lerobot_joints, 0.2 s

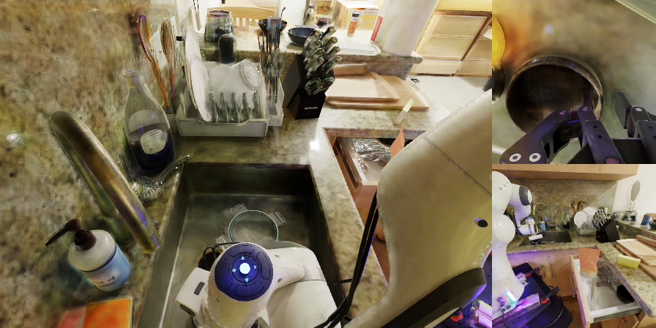R joints 47 55 8 -93 -16 155 -9, 404 575 19, 9 11 -99, -96 29 -5, 31. Camera 277 616 650, 58 -45 -68, -59 -81 3
{"j1.pos": 46.8, "j2.pos": 54.5, "j3.pos": 8.5, "j4.pos": -93.4, "j5.pos": -16.2, "j6.pos": 155.3, "j7.pos": -8.9, "grip.pos": 35}

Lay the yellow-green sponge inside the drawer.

{"j1.pos": 46.3, "j2.pos": 51.5, "j3.pos": 8.7, "j4.pos": -97.0, "j5.pos": -16.2, "j6.pos": 157.0, "j7.pos": -8.8, "grip.pos": 34}
